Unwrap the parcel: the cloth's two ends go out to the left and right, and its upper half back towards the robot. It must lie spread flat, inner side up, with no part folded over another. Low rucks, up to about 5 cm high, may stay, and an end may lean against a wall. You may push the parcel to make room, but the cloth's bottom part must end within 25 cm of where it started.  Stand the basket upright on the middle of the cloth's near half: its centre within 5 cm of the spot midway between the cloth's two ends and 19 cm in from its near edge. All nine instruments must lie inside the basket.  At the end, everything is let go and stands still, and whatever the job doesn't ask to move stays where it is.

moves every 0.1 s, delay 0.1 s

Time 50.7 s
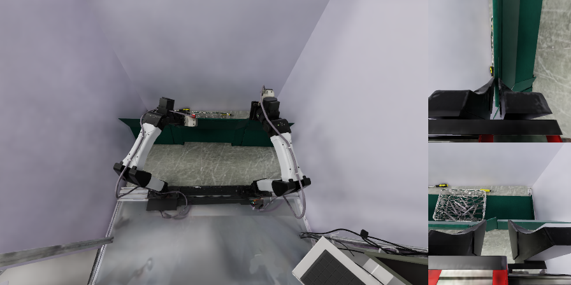C559 R564642387500543590600499500050 L465658384559562552497565424009

L498507464495499502491
L498511464494499502491
L497516457492499502491
L498513465493499502491
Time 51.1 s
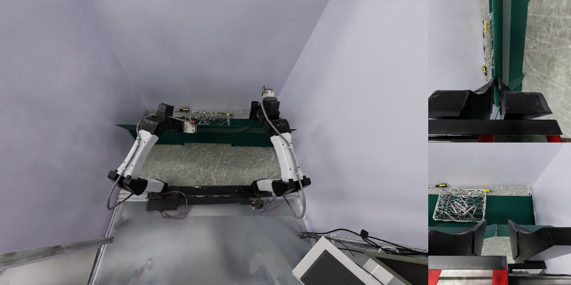C559 R564642387500543590600499500050 L465660371559566547497560420009

L497515465493498502491
L497518466493498503491
L497524459491498503491
L497519469493498503491
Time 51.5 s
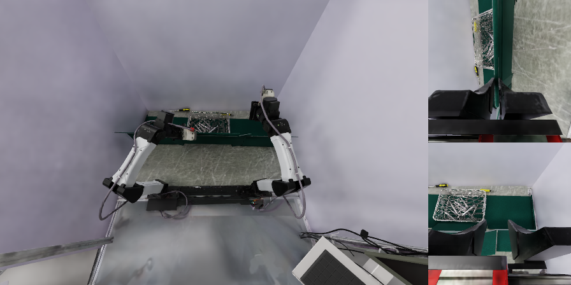C559 R564642387500543590600499500050 L465664359559569542497553415009

L497521470493498504491
L497525471492498504491
L496532464490498505491
L496525473492498505491
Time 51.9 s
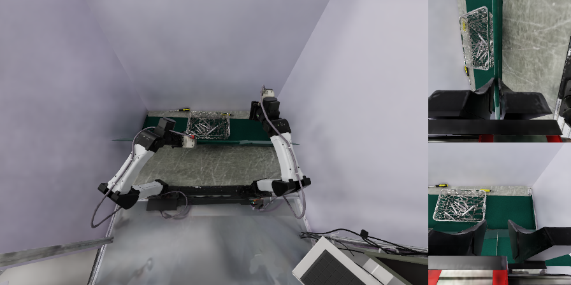C559 R564642387500543590600499500050 L465669349558573536497546411009

L496526475493497505491
L496530476493497506491
L495538470491497507491
L495529479493497507491
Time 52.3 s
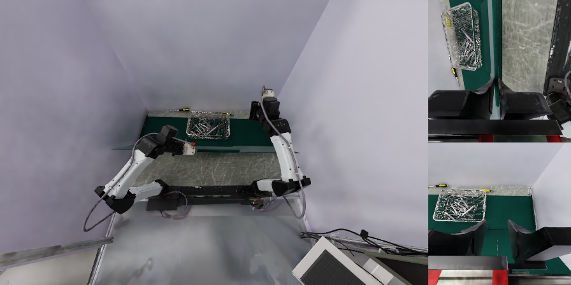C559 R564642387500543590600499500050 L465677339557577529497537407009

L495529481493497507491
L494532481492496507491
L494542475489497508491
L493532482492497507491
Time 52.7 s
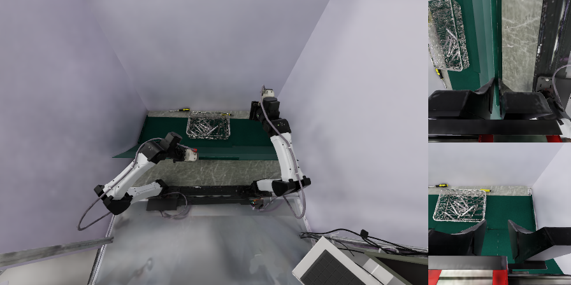C559 R564642387500543590600499500050 L466684332554581523496529404009

L493532484493497507491
L493535484492497507491
L493544479490497508491
L493534484492497507491
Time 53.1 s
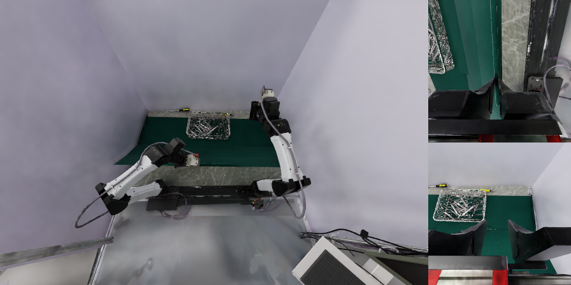C559 R564642387500543590600499500050 L466695325550585513496518402009

L493535485492498506491
L493537484492498506491
L493547480489498506491
L493537484492498506491
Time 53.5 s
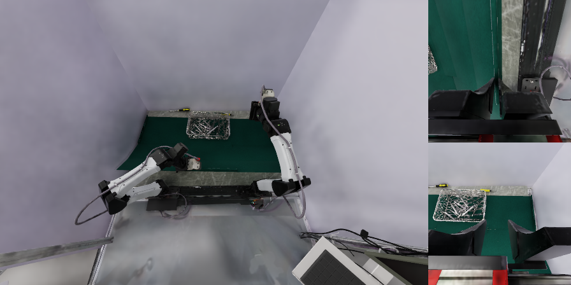C559 R564642387500543590600499500050 L465703321548587507496510401009

L494534486493499505491
L495532488495499504491
L495535487495499504491
L495532487495499504491
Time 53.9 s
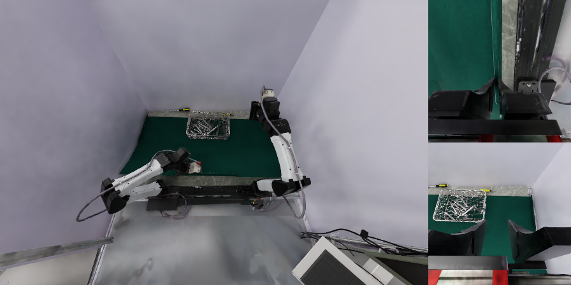C559 R564642387500543590600499500050 L465715317545589501497503400009

L495521490496499503491
L494518492497500503491
L494518492497500503491
L495519491497500503491
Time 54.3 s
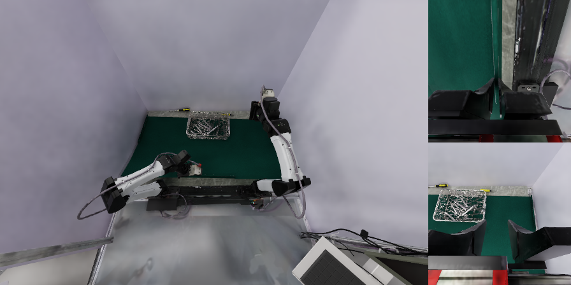C559 R564642387500543590600499500050 L465720316545589500497502400008

L495518491497500503491
L495517491497500503491
L495517491498500503491
L495517492498500503491
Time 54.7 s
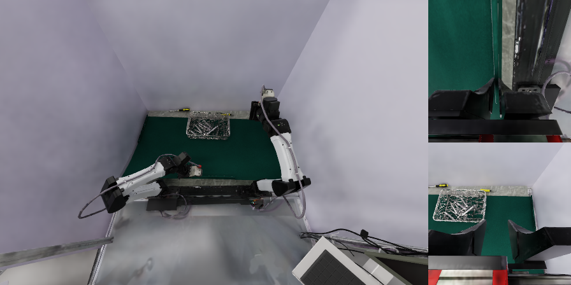C559 R564642387500543590600499500050 L465723315545589500497501400008

L495515492498500503491
L494512493498500503491
L494509493498500503491
L494508493498500503491
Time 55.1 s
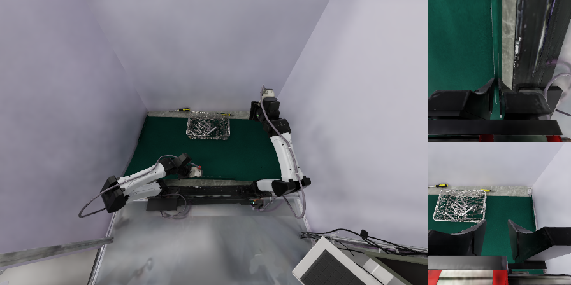C559 R564642387500543590600499500050 L465726315545589500497501400008

L494508493498500503491
L494508493498500503491
L494506494498500503491
L494504494498500503491
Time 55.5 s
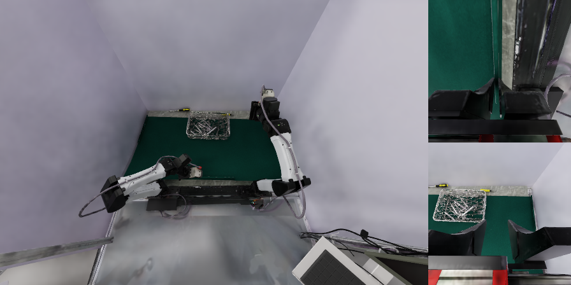C559 R564642387500543590600499500050 L465727315545589500497502400008

L494503495498500503491
L495503495498500502491
L495503496
L496502496
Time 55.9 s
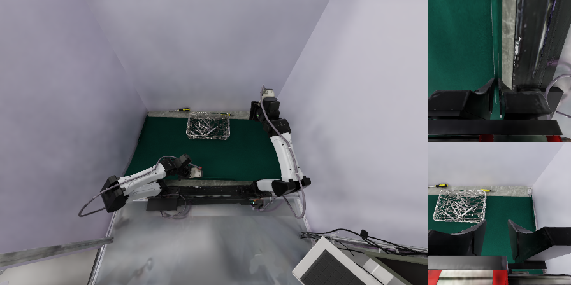C559 R564642387500543590600499500050 L465727314545590500497501400008

L497501497
L497501498
L497501498
L498501498
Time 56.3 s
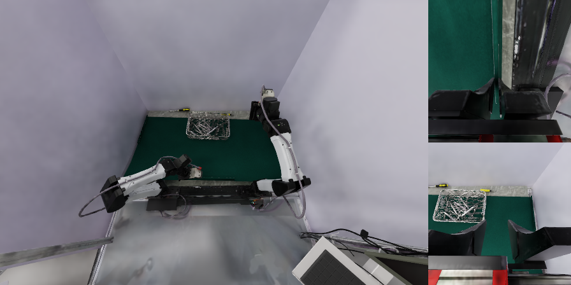C559 R564642387500543590600499500050 L464727314544590500497501400008

L498500498
hold
hold
L499500499499500501525
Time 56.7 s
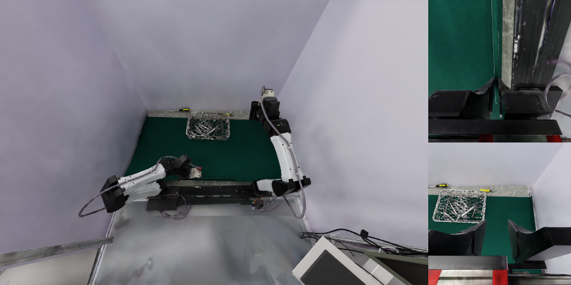C559 R564642387500543590600499500050 L464727314544590499497501400009

L500500500499500501525
L501500501500500500522
L509497509504500496500
L512495512506499494500
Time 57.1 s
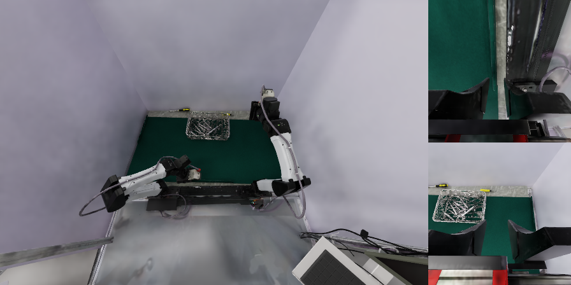C559 R564642387500543590600499500050 L460729310538592493497494400032

L512495512506499494500
L511495511505499495500
L509496510505499496500
L506497507503500497500
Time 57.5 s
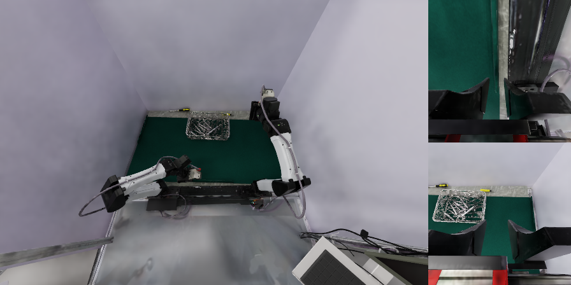C559 R564642387500543590600499500050 L462728311541591496497497400032

L504485507
L501473507
L500460511501499500500
L497454515
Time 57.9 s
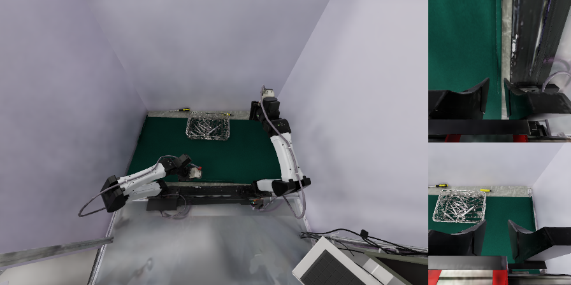C559 R564642387500543590600499500050 L464724314544590498497499400032

L493458513499499502500
L489472519498493503500
L487483525498486502500
L486492534498482501505
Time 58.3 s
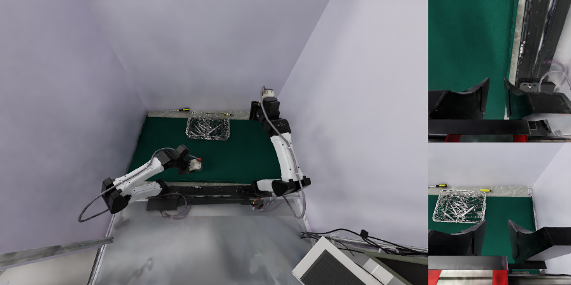C559 R564642387500543590600499500050 L465711322546589505505503400032

L489495540500480499505
L494495533500485498500
L498495537502484497500
L499493542503482496500
